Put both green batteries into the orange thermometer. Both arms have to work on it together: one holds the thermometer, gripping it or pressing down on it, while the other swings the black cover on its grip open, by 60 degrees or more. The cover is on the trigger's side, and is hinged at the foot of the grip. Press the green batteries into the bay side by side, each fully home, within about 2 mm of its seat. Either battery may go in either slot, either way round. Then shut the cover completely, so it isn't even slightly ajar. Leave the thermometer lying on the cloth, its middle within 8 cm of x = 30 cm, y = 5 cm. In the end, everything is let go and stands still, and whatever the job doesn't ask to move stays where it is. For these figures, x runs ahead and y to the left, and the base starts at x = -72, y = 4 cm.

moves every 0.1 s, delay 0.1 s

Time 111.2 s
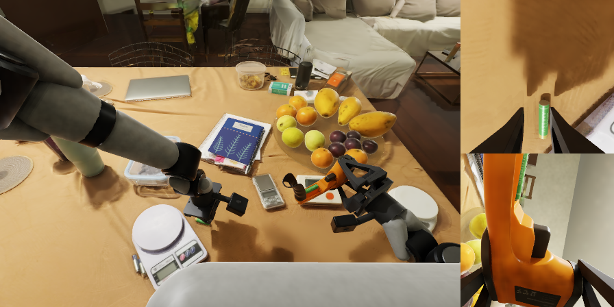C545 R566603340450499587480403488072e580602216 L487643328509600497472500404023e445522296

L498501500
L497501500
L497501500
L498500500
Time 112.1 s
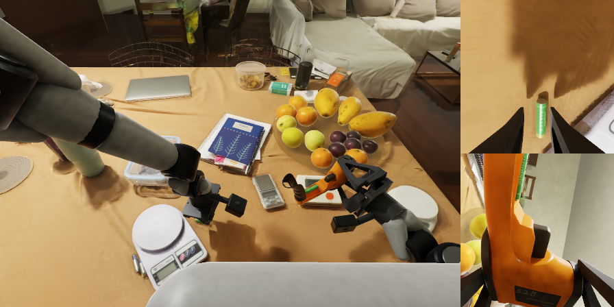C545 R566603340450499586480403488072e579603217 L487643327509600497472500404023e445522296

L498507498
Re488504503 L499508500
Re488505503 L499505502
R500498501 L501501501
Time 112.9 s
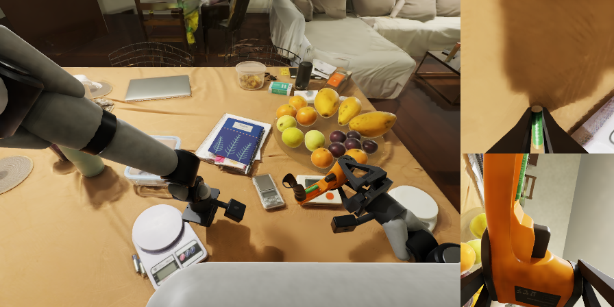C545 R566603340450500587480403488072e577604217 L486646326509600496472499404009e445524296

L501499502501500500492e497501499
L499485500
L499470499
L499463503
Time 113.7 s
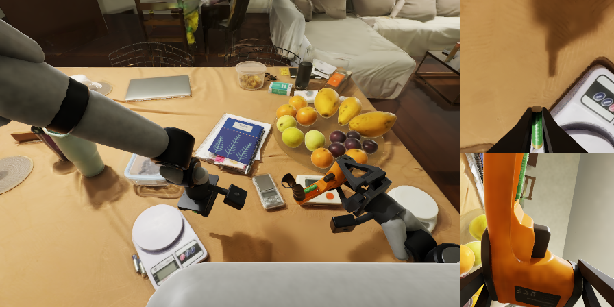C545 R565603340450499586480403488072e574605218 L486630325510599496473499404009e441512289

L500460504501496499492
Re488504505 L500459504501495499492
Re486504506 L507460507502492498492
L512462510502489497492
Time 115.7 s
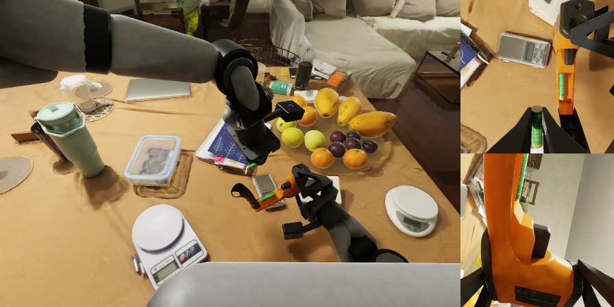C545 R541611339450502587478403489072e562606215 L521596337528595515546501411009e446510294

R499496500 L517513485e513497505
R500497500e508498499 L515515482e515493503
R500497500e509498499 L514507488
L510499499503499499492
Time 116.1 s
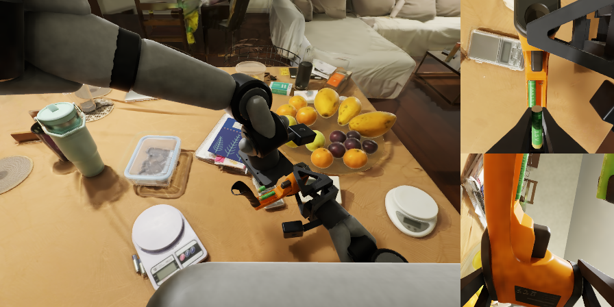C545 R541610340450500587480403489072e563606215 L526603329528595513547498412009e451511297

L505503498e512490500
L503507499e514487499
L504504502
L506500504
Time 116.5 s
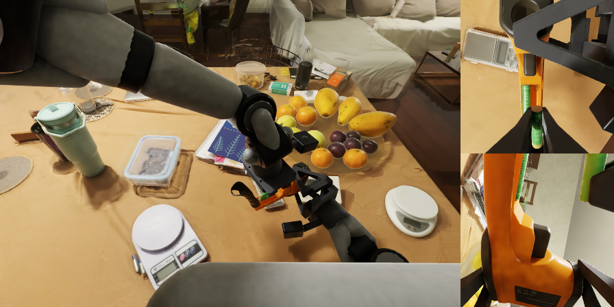C545 R541610340450500587480403488072e564606215 L527607328528595515548499412009e455509297

Re510497499 L504502502e511490499
Re511497499 L502503502e513487498
L503500502
L506498503
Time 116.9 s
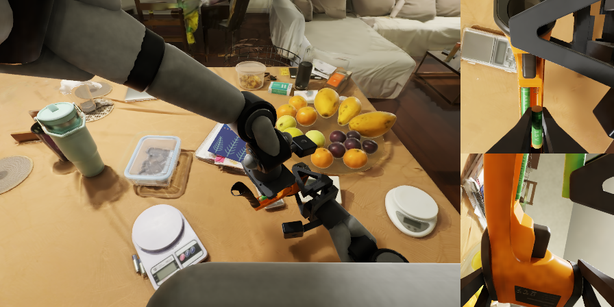C545 R541609339450500586480403488072e566605215 L527609327528595515548500412009e458507297

L504501502
L503500502e509491498
L502499502e509490497
L503495503
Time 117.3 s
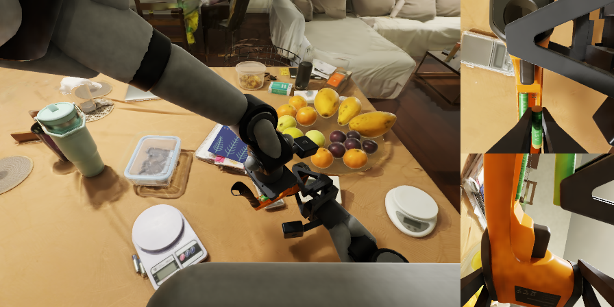C545 R541609340450500587480403488072e566605215 L528611327528595515548499413009e460506297

L505494504
L505495502
L504495502
L503496502
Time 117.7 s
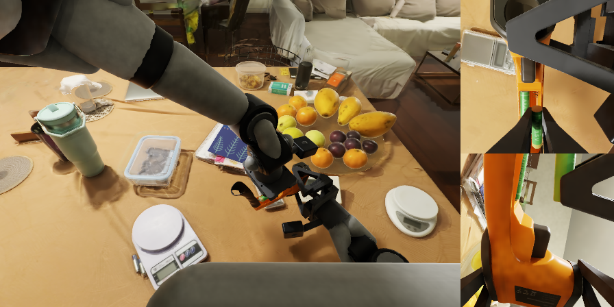C545 R541609340450500587480403488072e567605215 L528610328528595515548500412009e461505297

L501498501
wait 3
L501501501
L501503502
L501505502
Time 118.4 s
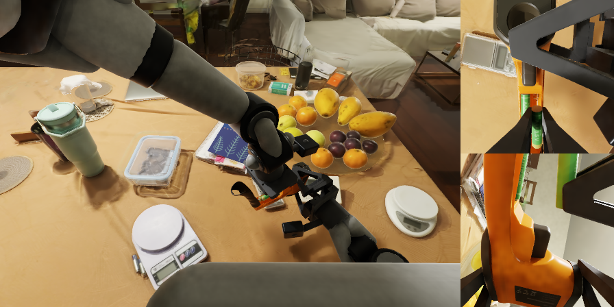C545 R541609340450500587480403488072e567605215 L528610329529595516548500413009e462504297

L501505500e512493499
L500506499501501500492e515491498
L499505500
L501504502
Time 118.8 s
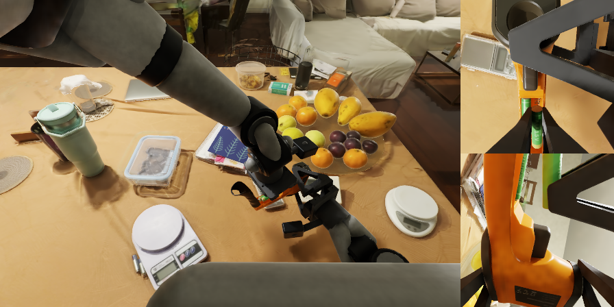C545 R541609340450500587480403488072e567605215 L529612329529594516548500412009e465503297

L500504501
L499505500e511495499
L499507499e513495499
L499505500
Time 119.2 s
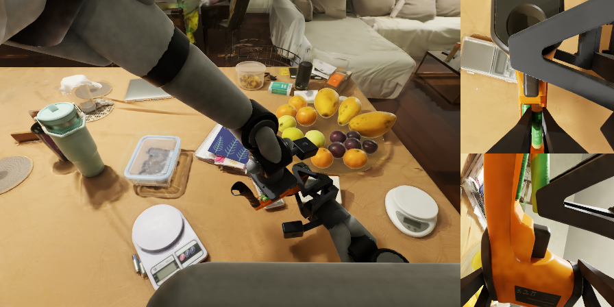C545 R541609340450500587480403488072e567605215 L529613329529594516548500412009e467503297

L501504501
L500505500
L499506500
L498508499
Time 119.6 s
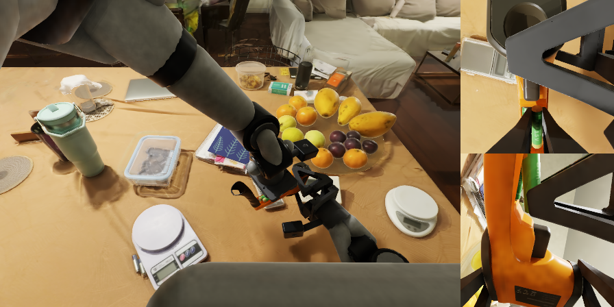C545 R541609340450500587480403488072e567605215 L530614330530594517548501412009e469503297

L497508498e507500501
L500500500
R499496500 L500500500500500500492
R499497500
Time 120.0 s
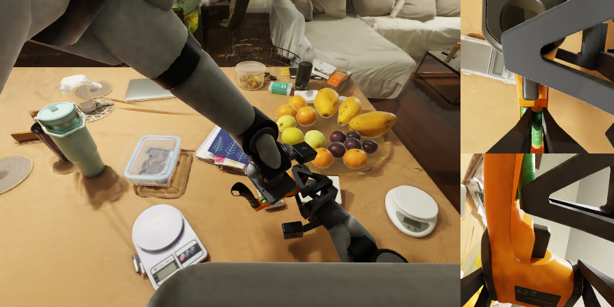C545 R541610340450501587479403489072e567605215 L530616330530594517548500412009e471503297

R499498500 L498502500
R499498500
R499498500 L496500498
R499498500 L492500496500500501492
L490501495
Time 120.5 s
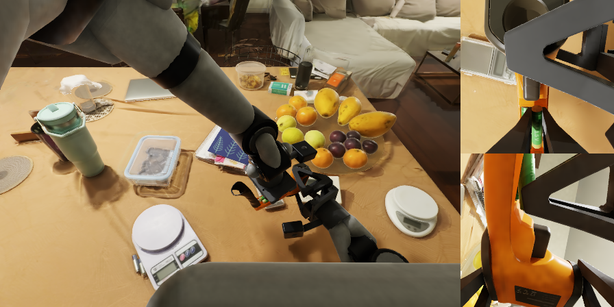C545 R541610340450501587479403489072e567605215 L530616330530594517549500413009e471502297

L489502494
L490503494
L492503495
L494502496
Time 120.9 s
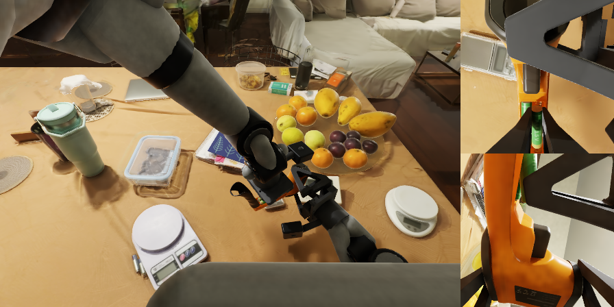C545 R540610340450500586480403488072e567605215 L528615329531594517549500413009e469502296

L494502496
L494502497500501503514
L494502497500501503506
L496502498
L497501499
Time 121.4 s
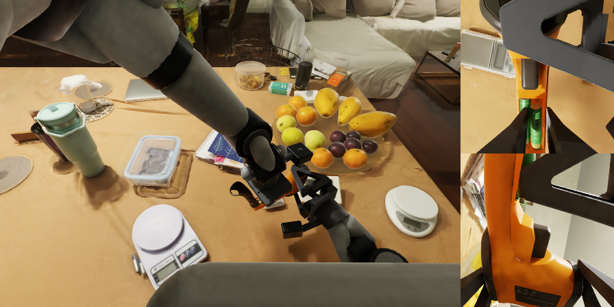C545 R540610340449500586479403488072e567605215 L527616329530594518549501413016e469502296

L498501498
L498501499
L498501499
L502494501
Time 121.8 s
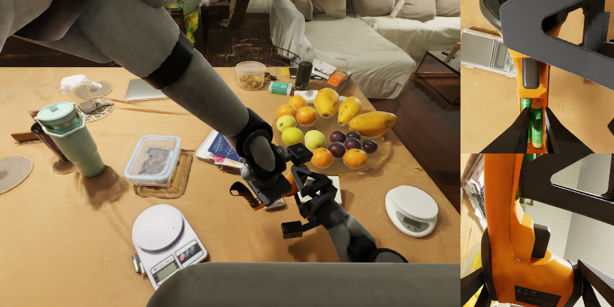C545 R540610340449500586479403488072e567605215 L527616329529594518548502412015e470501296

L506487504
L508488504
L510491504500499497500
L507495502
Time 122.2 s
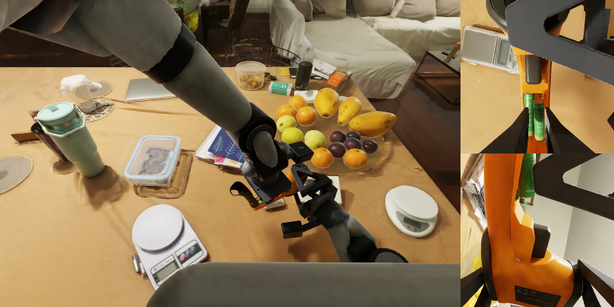C545 R540610340449500586480403488072e567605215 L526614329526595517548503412015e470500295

L507495502
L507495502
L507495502
L505496502
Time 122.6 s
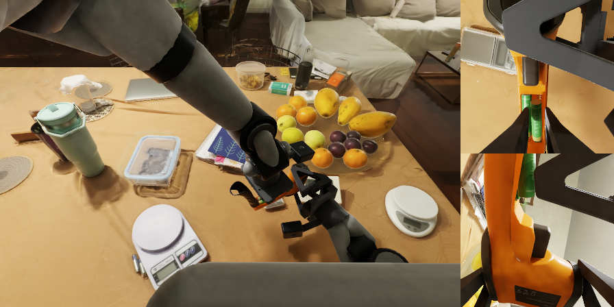C545 R540610340450500586480403488072e567605215 L527614328527595516548501412015e470500295

L503497502
L502498502
L501498501
L501498501
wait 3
L502499501498500503494
L502498501496499507494
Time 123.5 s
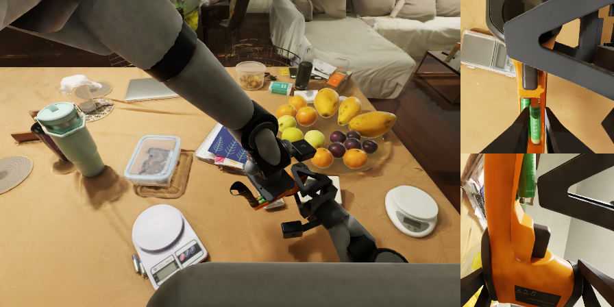C545 R540610340450500586480403488072e567605215 L528613329527595516549501413012e471500295

L501500500498500506500
L499503497
L496505497
L494506497e505498499
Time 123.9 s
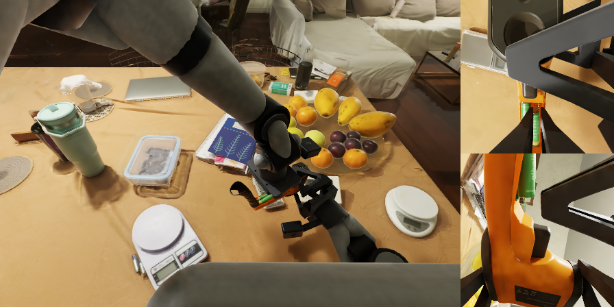C545 R540610340450500586480403488072e567605215 L529613329523596514549501413006e474500296

L495506498e506498499
L497505498
L497505499
L496506498
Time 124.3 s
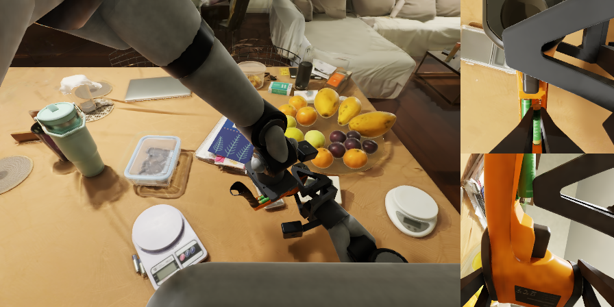C545 R540610340450500586479403489072e567605215 L528614329523596514549501413006e475500296

L495507498
L495507497
L494508497
R499497500 L494508496
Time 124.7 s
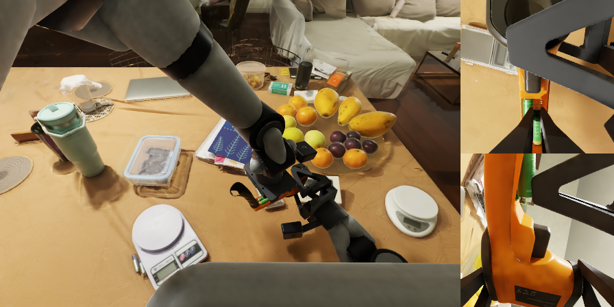C545 R540610340450501586479403489072e567605215 L528615329523596515550501413006e474500296

R500497500 L493510496
R500496500 L492509496
R499495500 L491510496
R499495500 L490511496
